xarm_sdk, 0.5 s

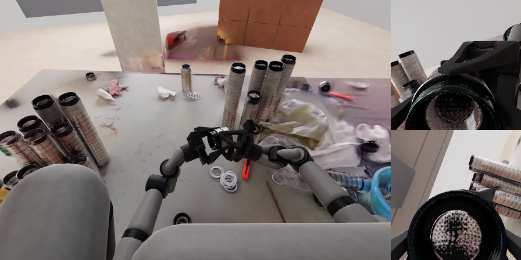R 472 -14 304, 24 93 27, 28 19 -94, 67. L 477 -23 301, 33 -93 18, -86 -38 -34, 67. Base. Camera 64 62 771, 69 0 -72, 0 -100 0
right.set_servo_cartesian([472.0, -13.7, 303.8, -74.2, -12.6, -18.1])
right.set_gripper_position(634)
left.set_servo_cartesian([477.3, -23.1, 300.9, -62.3, -67.3, 174.0])
left.set_gripper_position(635)
base.move(0.0, 0.0, 0.0)

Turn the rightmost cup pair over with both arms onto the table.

right.set_servo_cartesian([468.1, -9.3, 302.8, -58.3, 2.0, -19.0])
right.set_gripper_position(565)
left.set_servo_cartesian([475.4, -19.8, 294.5, -119.4, -68.7, 228.0])
left.set_gripper_position(469)
